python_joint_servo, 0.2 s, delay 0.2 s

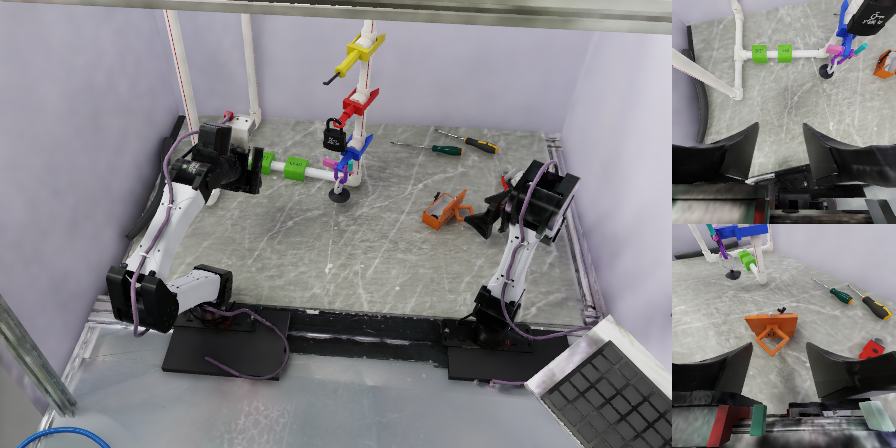R joints -29 97 31 25 -81 -41, 326 -300 85, 59 80 -10, 80 -60 -1, 87. L joints -12 41 54 -48 -1 -1, 220 256 245, 81 -17 -56, -20 -98 0, 69. Camera -740 -45 1165, 67 7 -74, 9 -100 -1
right.servo_j([-0.514, 1.701, 0.534, 0.436, -1.409, -0.713])
right.gripper.move(0.087)
left.servo_j([-0.211, 0.714, 0.945, -0.841, -0.014, -0.011])
left.gripper.move(0.069)

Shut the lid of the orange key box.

right.servo_j([-0.546, 1.767, 0.457, 0.589, -1.470, -0.705])
left.servo_j([-0.092, 0.754, 0.991, -0.980, 0.097, 0.088])
